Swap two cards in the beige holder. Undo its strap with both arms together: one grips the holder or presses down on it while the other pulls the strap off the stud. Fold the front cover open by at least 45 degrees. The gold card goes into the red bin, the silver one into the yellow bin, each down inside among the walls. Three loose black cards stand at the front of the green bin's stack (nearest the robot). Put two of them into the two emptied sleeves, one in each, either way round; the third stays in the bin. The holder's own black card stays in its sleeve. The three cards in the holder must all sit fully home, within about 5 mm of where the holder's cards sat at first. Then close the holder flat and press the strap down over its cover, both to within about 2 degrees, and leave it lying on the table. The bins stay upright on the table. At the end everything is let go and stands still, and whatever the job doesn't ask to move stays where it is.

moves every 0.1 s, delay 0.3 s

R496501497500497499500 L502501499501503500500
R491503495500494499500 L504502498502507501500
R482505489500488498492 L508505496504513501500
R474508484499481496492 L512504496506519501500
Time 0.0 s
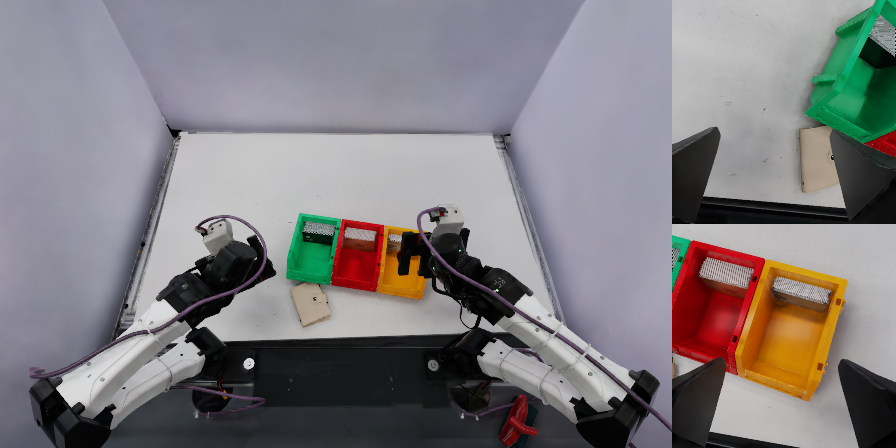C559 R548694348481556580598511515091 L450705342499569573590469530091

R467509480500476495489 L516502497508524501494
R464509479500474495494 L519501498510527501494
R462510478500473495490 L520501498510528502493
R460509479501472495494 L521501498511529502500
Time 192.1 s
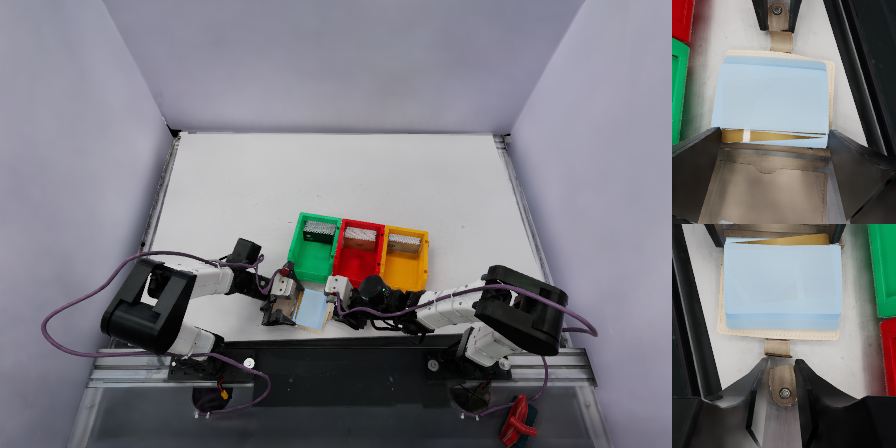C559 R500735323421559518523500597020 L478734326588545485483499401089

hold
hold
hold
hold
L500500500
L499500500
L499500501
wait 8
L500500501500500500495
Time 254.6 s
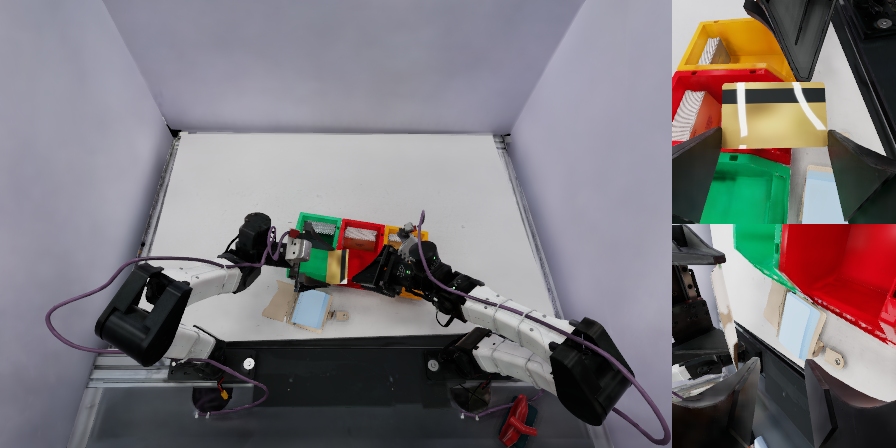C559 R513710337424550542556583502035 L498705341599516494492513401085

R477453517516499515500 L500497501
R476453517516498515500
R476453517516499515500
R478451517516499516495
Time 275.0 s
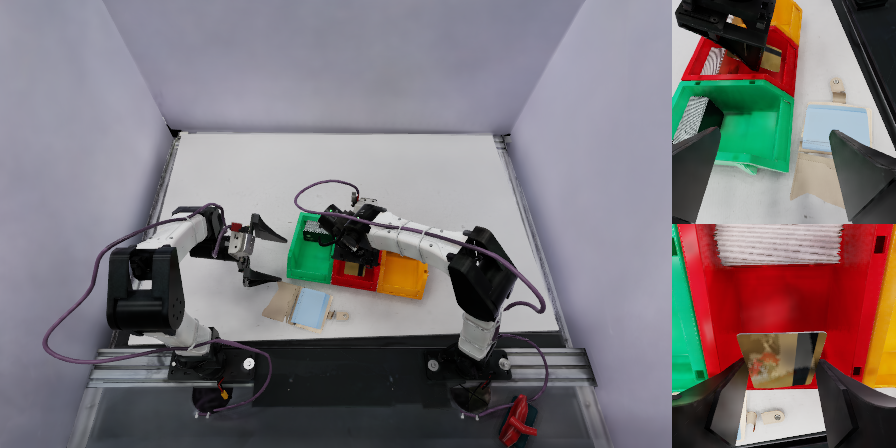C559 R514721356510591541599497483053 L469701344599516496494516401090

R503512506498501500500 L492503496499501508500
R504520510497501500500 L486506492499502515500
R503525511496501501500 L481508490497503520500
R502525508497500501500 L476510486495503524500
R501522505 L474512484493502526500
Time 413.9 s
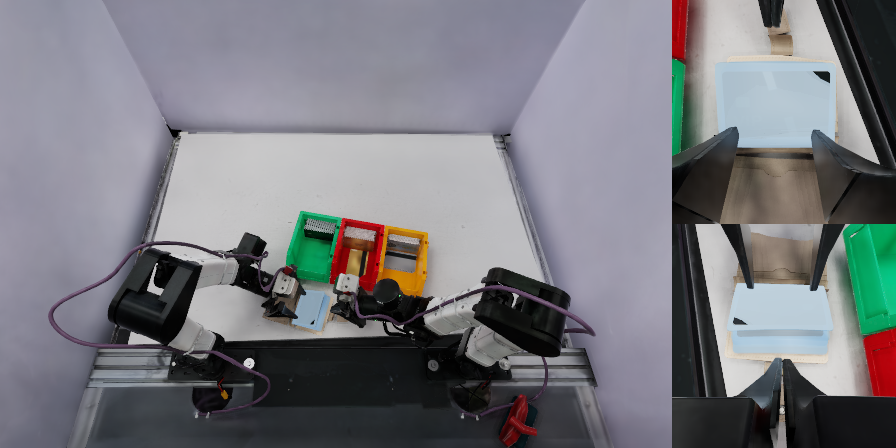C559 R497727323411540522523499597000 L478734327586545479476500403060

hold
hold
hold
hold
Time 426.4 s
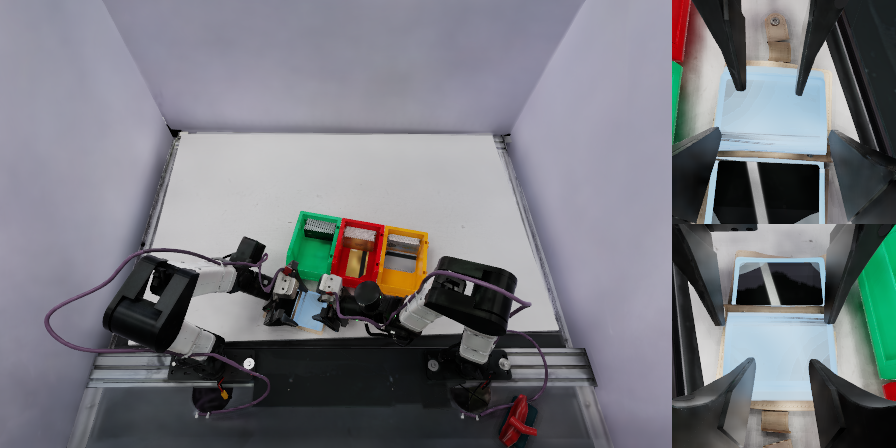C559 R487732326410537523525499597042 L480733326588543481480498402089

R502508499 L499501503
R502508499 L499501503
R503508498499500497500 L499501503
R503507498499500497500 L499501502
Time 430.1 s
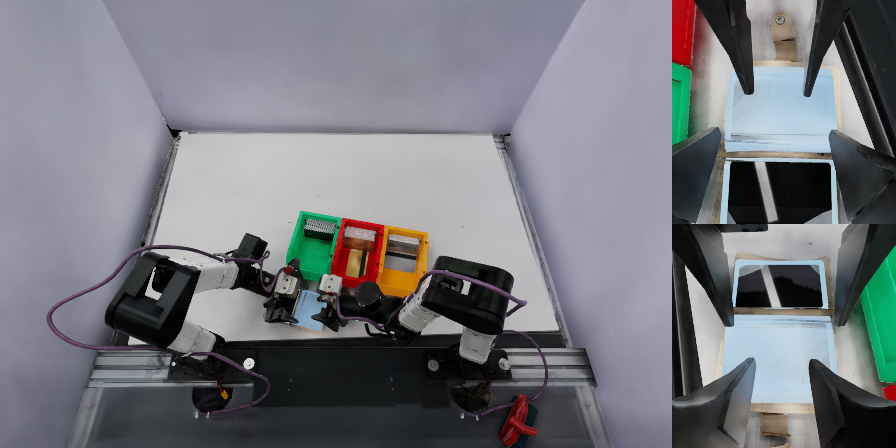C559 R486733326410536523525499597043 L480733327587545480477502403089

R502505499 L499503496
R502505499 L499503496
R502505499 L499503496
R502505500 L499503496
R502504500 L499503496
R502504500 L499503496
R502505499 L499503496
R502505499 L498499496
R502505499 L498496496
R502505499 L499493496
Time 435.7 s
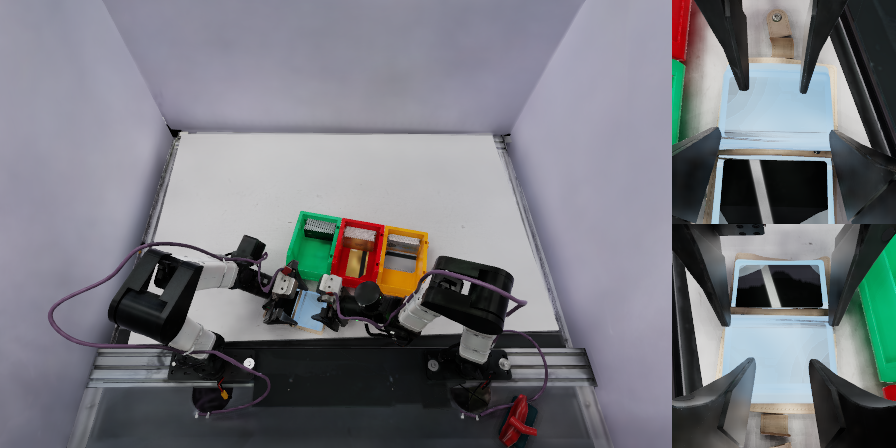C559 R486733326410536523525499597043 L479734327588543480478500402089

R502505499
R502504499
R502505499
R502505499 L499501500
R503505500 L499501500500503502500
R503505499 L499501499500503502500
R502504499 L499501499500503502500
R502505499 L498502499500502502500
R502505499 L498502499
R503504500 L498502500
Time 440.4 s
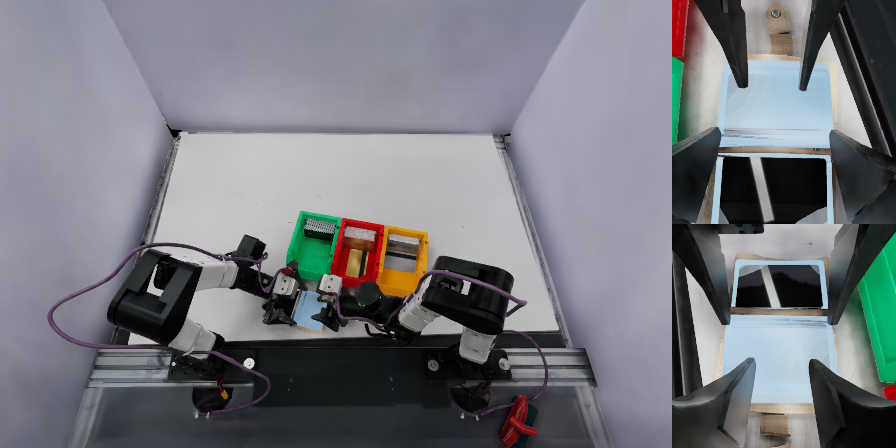C559 R486733326410536523525499597043 L479734326587545480478500402089

R503505499 L501498500
R503505500 L501499500
R502505499
R502504499
R502505499
R502505499
R502504499
R502505499
R502505499
R503505500
R502505499
R502505500 L501498500
R502504499 L501497500
R503505500 L502496500
R502505499 L502496500
R502505499 L502496500
R502505499 L502496500
R503505499 L501497500
R502505499 L501498501
R502505499 L501499501
R502504499
R503505500
R503505500
R503505500
R502505499
R502505498
R502505499
R502505499
R503505500
R502500499 L500498500
R502495499 L500496500
R502490499 L499494501
R502486499 L499492501
R501486500 L498493502
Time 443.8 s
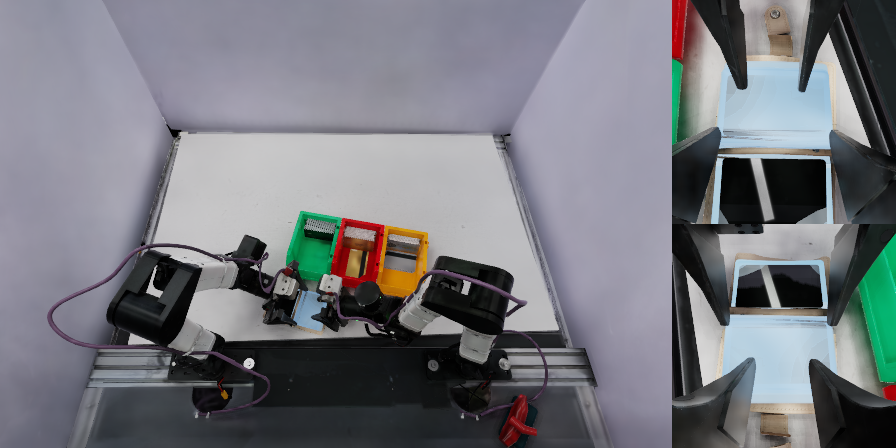C559 R486732326410536523525499597043 L479734326587545480477500403089

R498488501 L497494503
R498489502500501503500 L498494504
R500491501501501504500 L499495504
R501493500501501504500 L499495504
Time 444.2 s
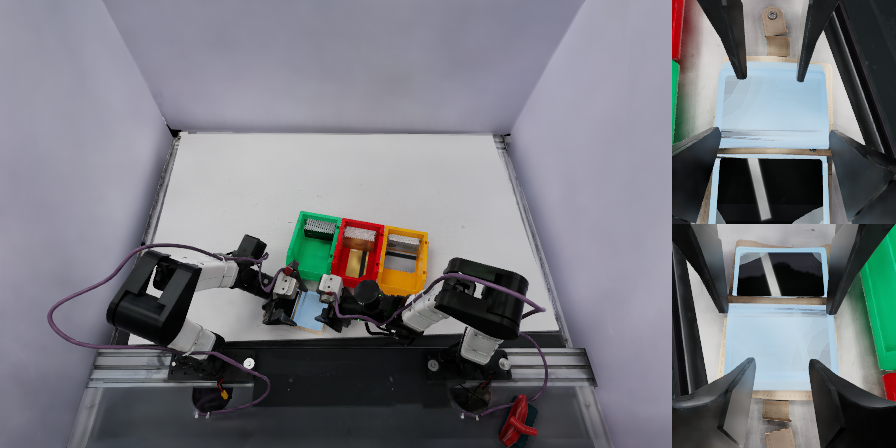C559 R489733325412542522524499597043 L479734326587545479477498403089

R503495500501501504500 L499495504
R503497500501501504500 L499495504
R502498501501501504500 L499495504
R500500500500500503500 L499496504
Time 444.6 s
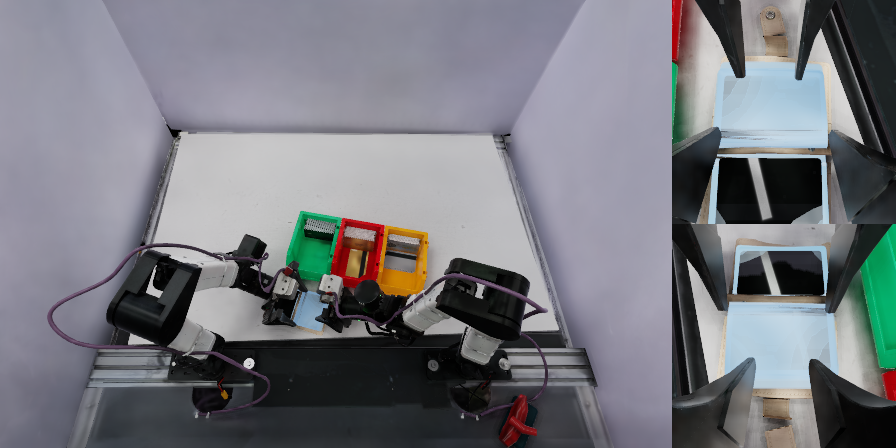C559 R489733325412542522524499597043 L479734325587545478476498403089

R500501500 L500497505
R500502500 L500498504
R501504500 L500499502
R501504500
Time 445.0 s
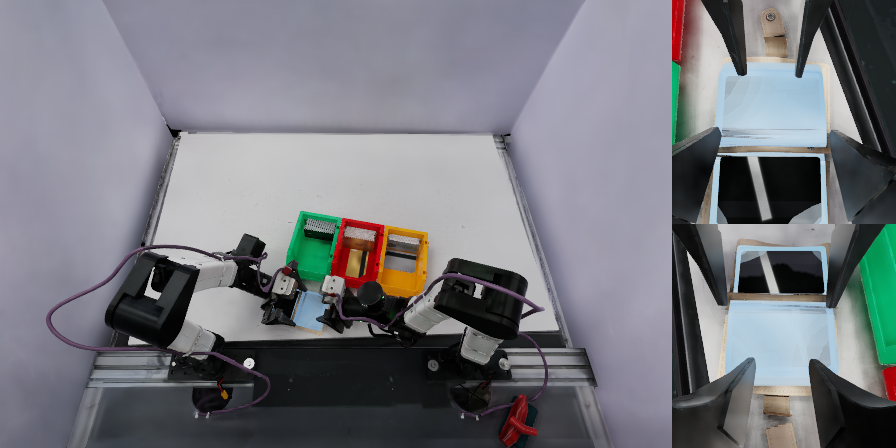C559 R489733325411540523524499597043 L478733326587545479477499403089

R502504500
R503503500
R503504499
R503504499
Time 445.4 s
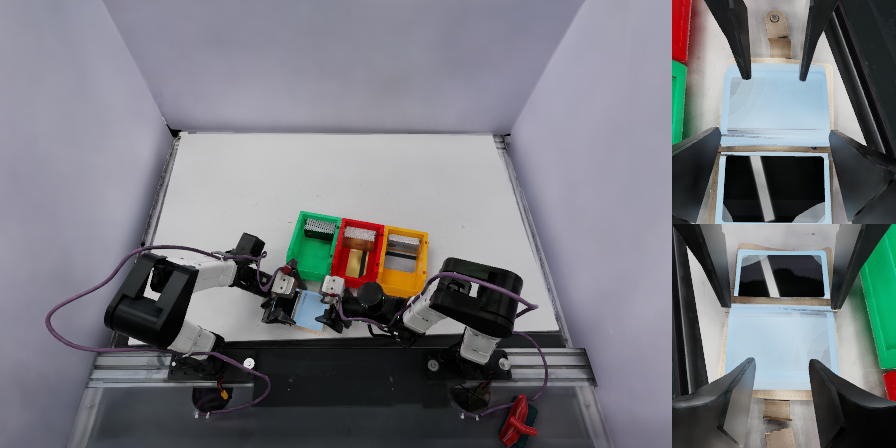C559 R489733325410538523524499597043 L478732326587545479477500403089

R503504500
R503504500
R503504499
R502503500
R502503500
R501503500
R500502500
R499502500
R498501501
R498501501
R498500501
R498500501
R498501501
R498500501
R498500501
R498501501
R498501501
R497500501
R496500501
R494500502
R493500502
R493500502
R494500502
R496500502
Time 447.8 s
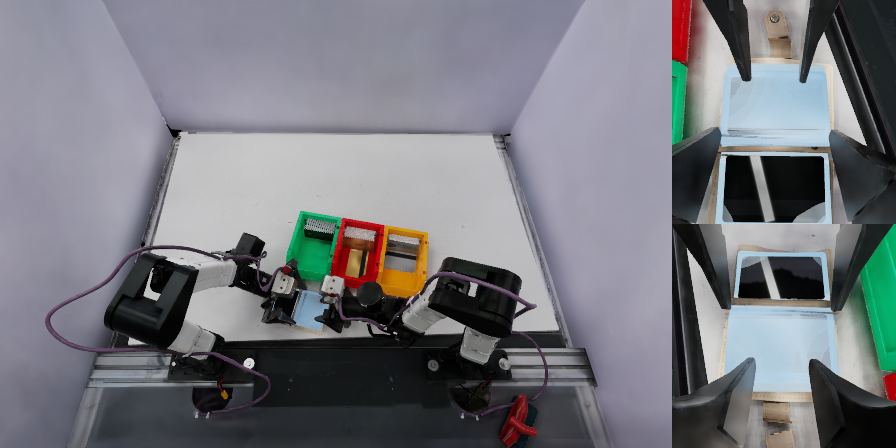C559 R488733325410538522524499597043 L478732326587545479477500403089

R497500502
R497500502
R497500502
R497500502
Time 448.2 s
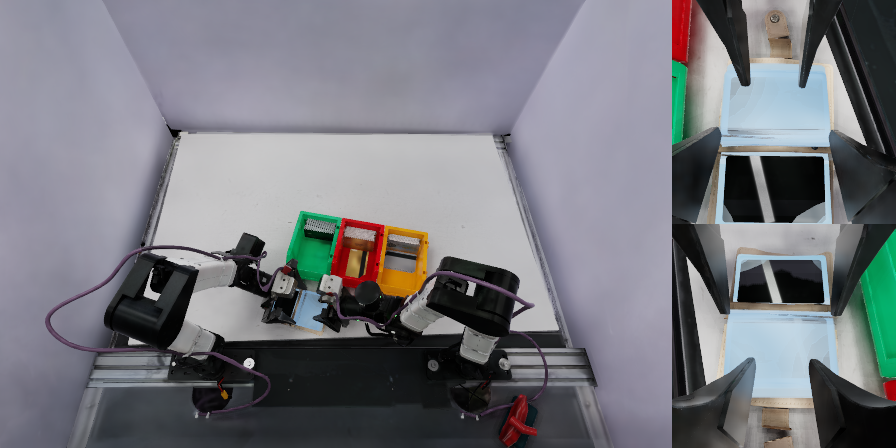C559 R487733325410538522524499597043 L478732326587545479477500403089

R497499502
R497500502
R497500502
R499496502
R500492502
R501488501
R502485500
R501485500
R498486501500501503500
R499487501501501504500
R501488500501501505500
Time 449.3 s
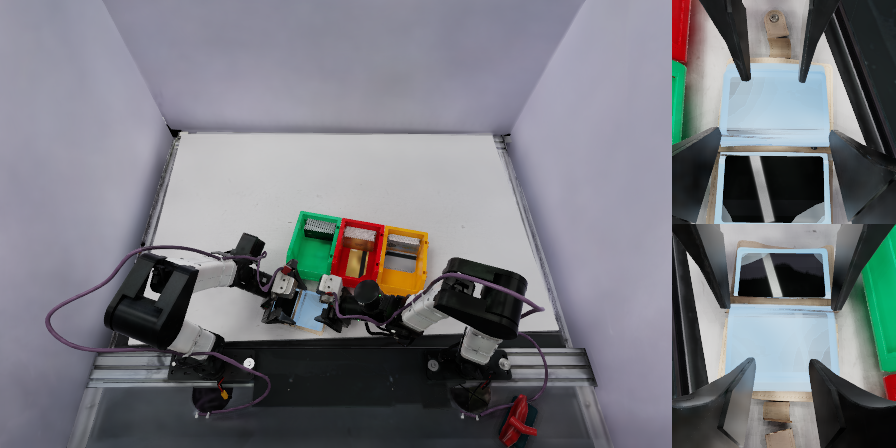C559 R489733325412542522524499597043 L478732326587545479477500403089

R501488501501501505500
R503489500501501505500
R504491500501501505500
R503492500501501505500
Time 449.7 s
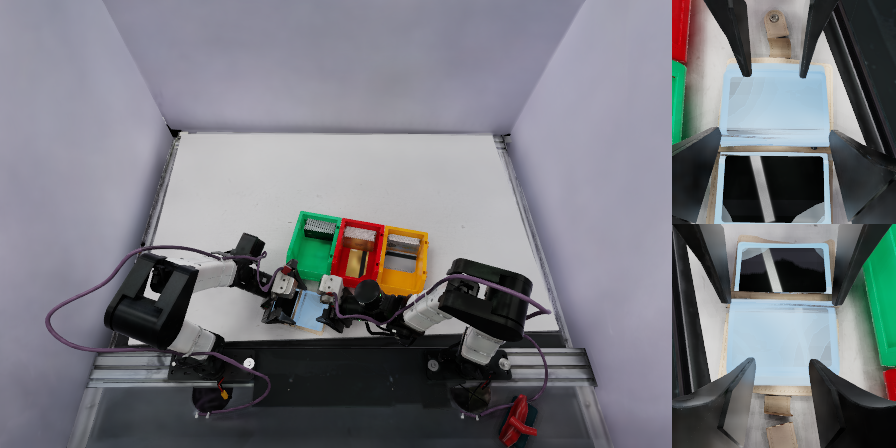C559 R490733324412543522523499597043 L478732326587545479477500403089

R502493501501501505500
R501495501501501504500
R501497501500501504500
R500496502500501504500
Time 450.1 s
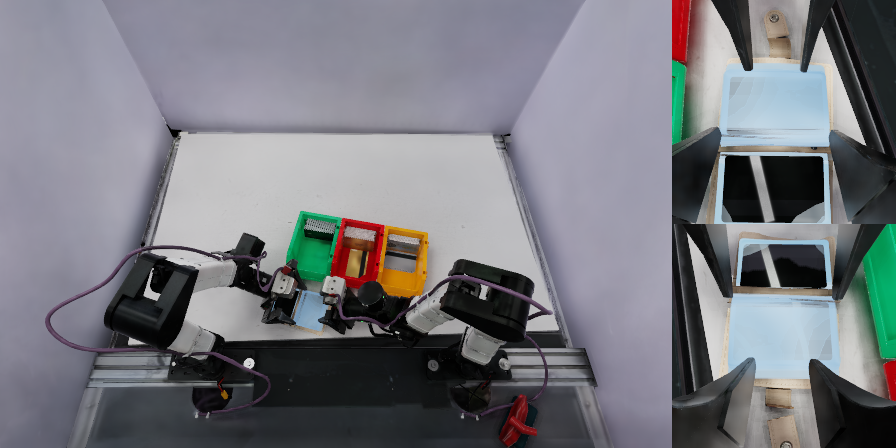C559 R491733324412542522523499597043 L478732326587545479477500403089

R500496502500501504500
R500496502500501503500
R500496502
R500496502
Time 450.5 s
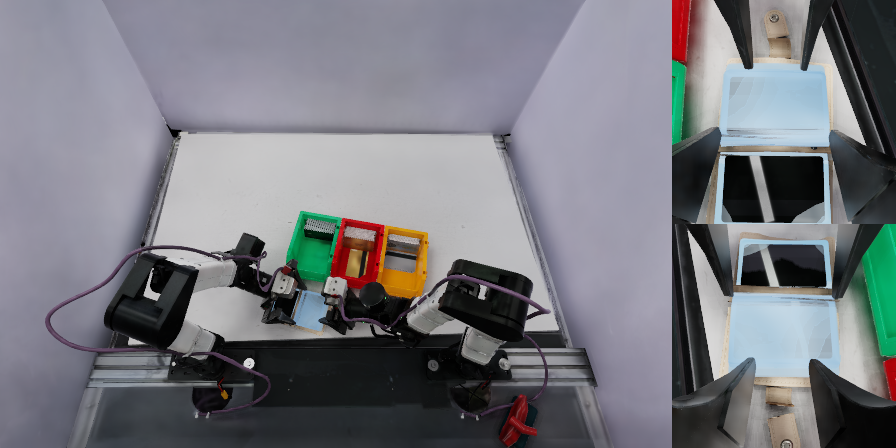C559 R491733324411541522524499597043 L478732326587545479477500403089

R500496502
R500496502
R499497502
R498496501
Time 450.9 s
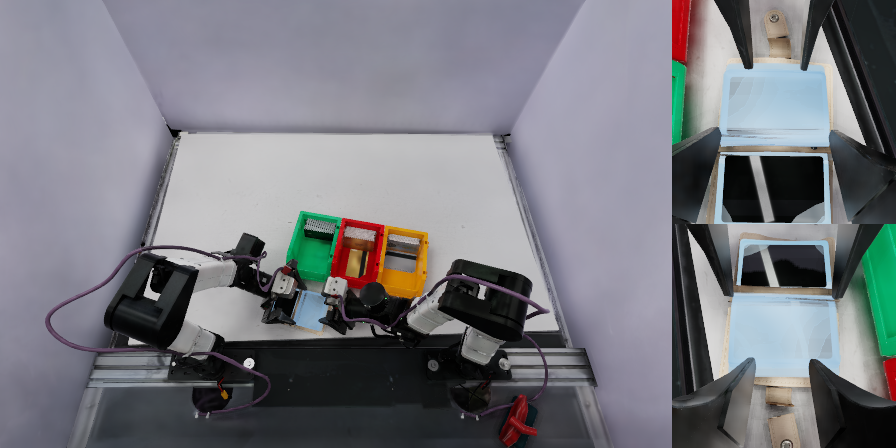C559 R491733324411540522524499597043 L478732326587545479477500403089

R498497501
R498497501
R498497501
R498497501
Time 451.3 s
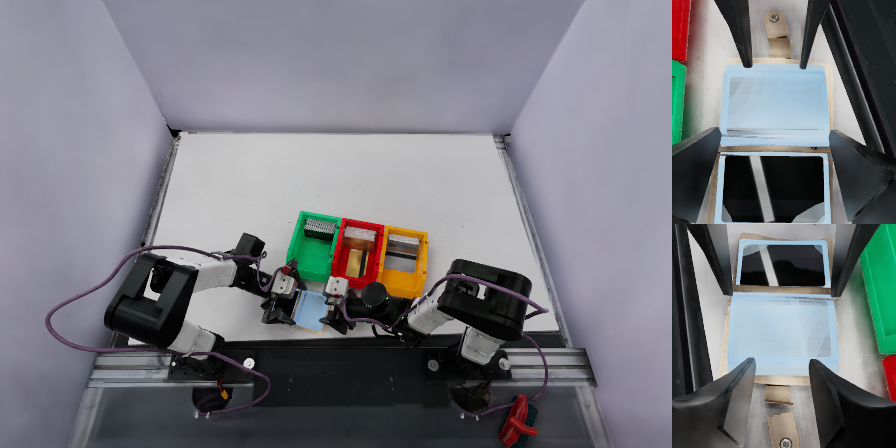C559 R491733324411540522524499597043 L478732326587545479477500403089

R498497501
R498497501
R498497501
R498497501
R498497501
R498497501
R498497501
R498497501
R498497501
R499497501
R499497501
R499498501
R499498501
R499499501
R499500501
R499501501
R500502500
R500503500
R500503500
R501503499
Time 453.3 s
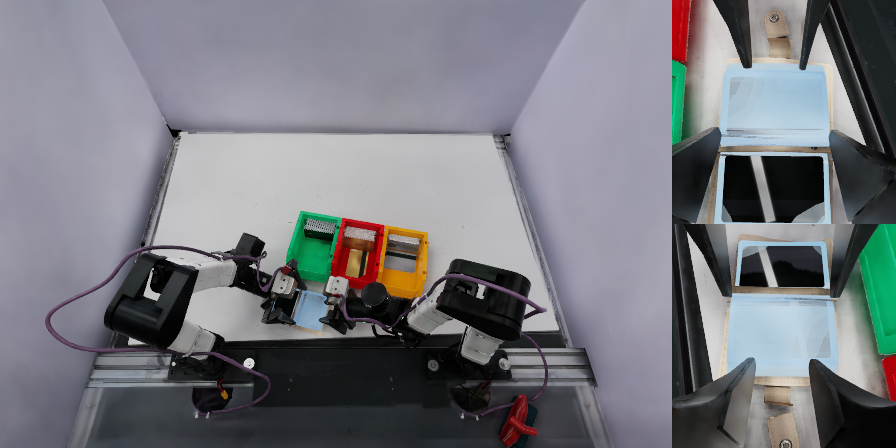C559 R491733324411539523524499597043 L478732326587545479477500403089

R502503499
R502503499
R502503499
R502503499
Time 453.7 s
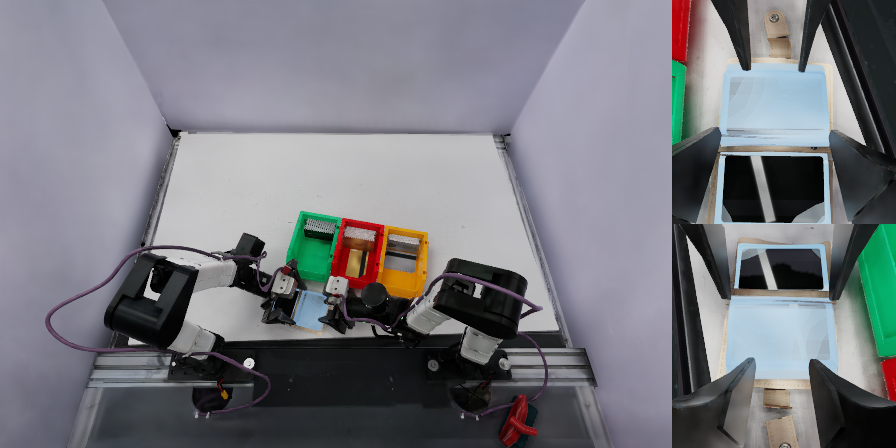C559 R491733324410538523524499597043 L478732326587545479477500403089

R502503499
R502503499
R502503499
R502503499
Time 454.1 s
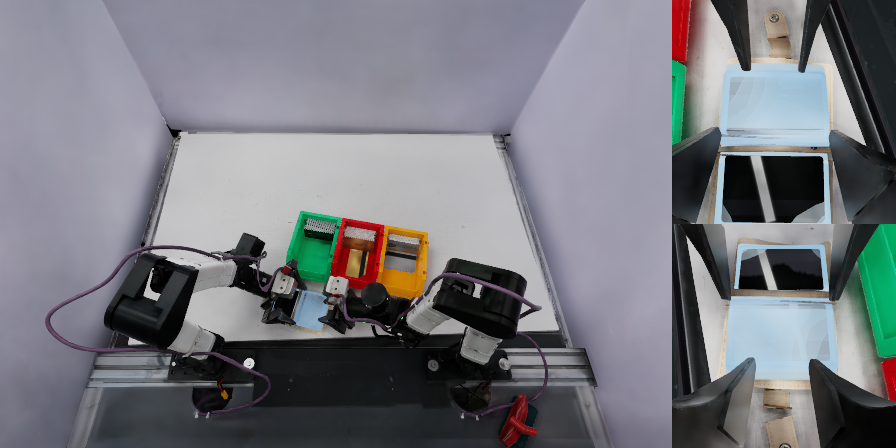C559 R491733324410538523524499597043 L478732326587545479477500403089

R502503499
R502503499
R502503499
R502503499
R502503499
R501502499
R501502499
R501502499
R501502499
R501502499
R501502499
R501502499
R501502499
R501502499
R501502499
R502502499
R503502499
R504501499
R504501499
R505500499
R505500499
R505500499
R503500499
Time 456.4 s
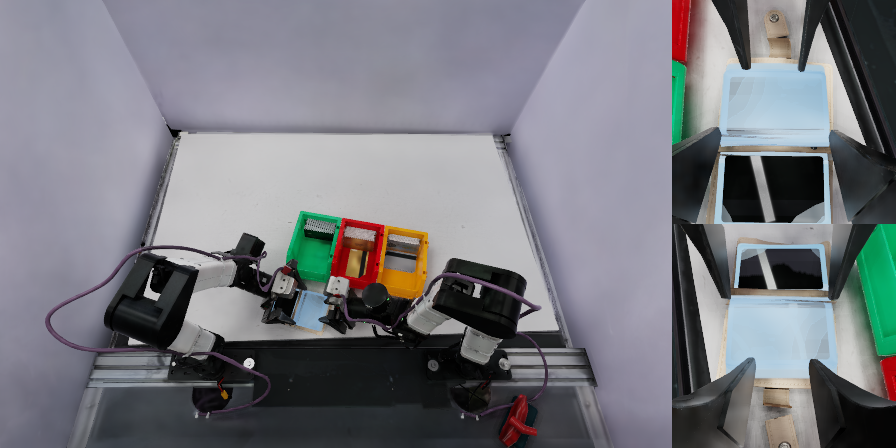C559 R491733324410538523525499597043 L478732326587545479477500403089

R503500499
hold
hold
hold
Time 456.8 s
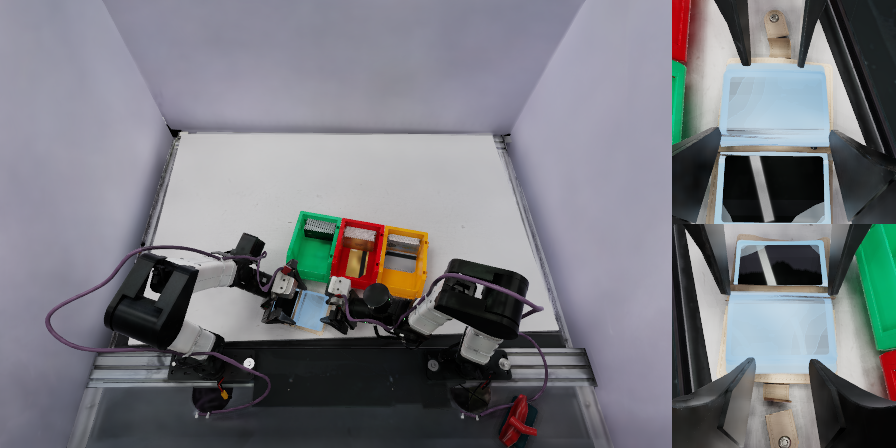C559 R492733324411538523525500597043 L478732326587545479477500403089

R499497501
R497494502
R497494502
R497491502
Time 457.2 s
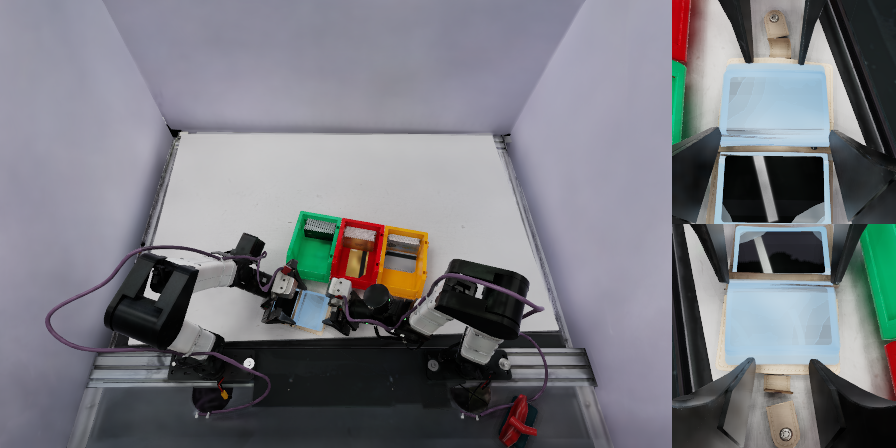C559 R493734324412541523525500597043 L478732326587545479477500403089

R498487502
R499483501
R498479501502500503500
R494478503503500505500
R490476505504500508500
R483477507504500509500
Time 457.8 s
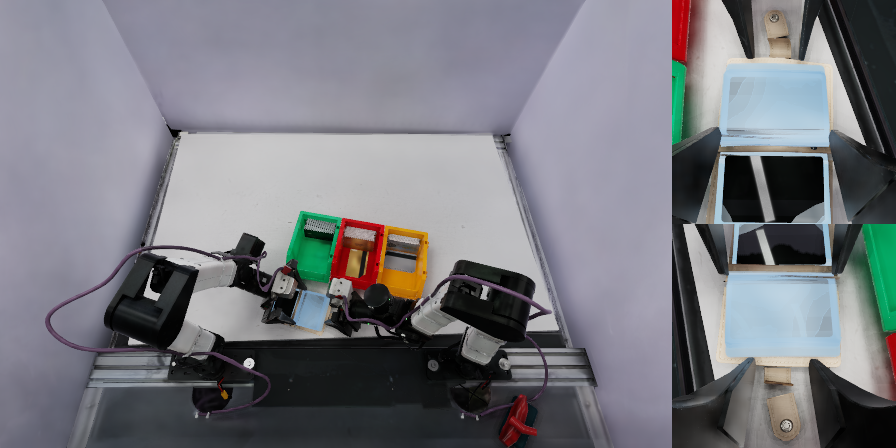C559 R496735323414546522525501597043 L478732326587545479477500403089

R478476508505500510500
R474476510505500510500
R469476511505500510500
R470477511505500510500
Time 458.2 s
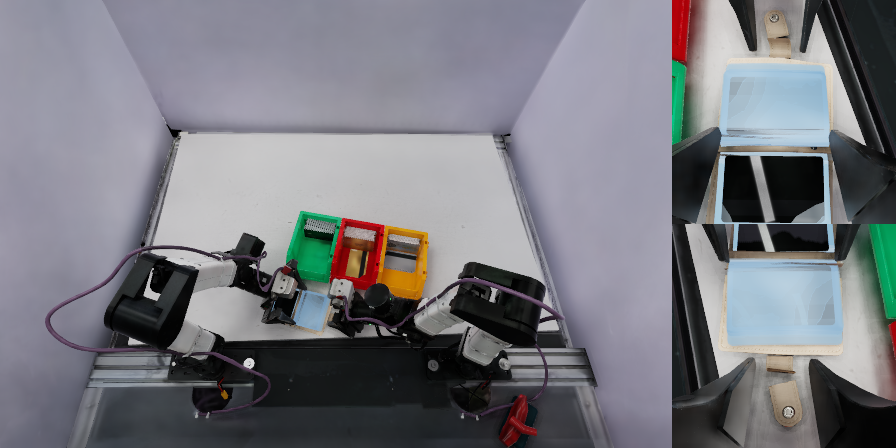C559 R497736322415547522525501597043 L478732326587545479477500403089

R472479510505500510500
R476481508505500510500
R478484508504500510500
R480485507504500509500
